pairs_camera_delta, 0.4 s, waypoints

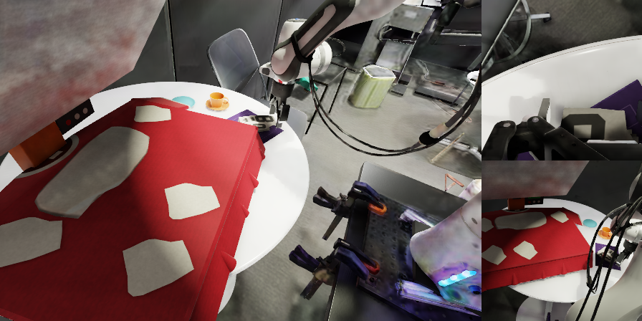R 132 -154 924, -10 73 68, 18 68 -71, 84. Camera 526, 10 -72 -69

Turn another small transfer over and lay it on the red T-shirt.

position x=+1 y=+0 z=-3 rotation rx=+0.6 ry=-0.1 rz=+0.1
